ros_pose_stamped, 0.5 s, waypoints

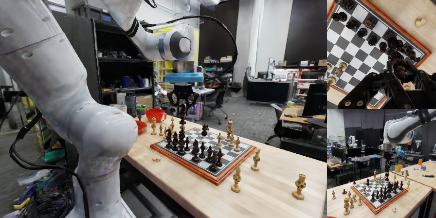R 396 61 202, 2 0 -100, -60 80 -1, 28. Camera -109 -381 387, 65 72 -24, 75 -67 0
pose: {position: {x: 0.3955, y: 0.0611, z: 0.2022}, orientation: {x: -0.317, y: 0.948, z: -0.004, w: 0.008}}
gripper: {position: 0.0280}

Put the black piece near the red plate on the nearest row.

pose: {position: {x: 0.3808, y: -0.0464, z: 0.2244}, orientation: {x: -0.364, y: 0.931, z: -0.001, w: 0.002}}
gripper: {position: 0.0005}
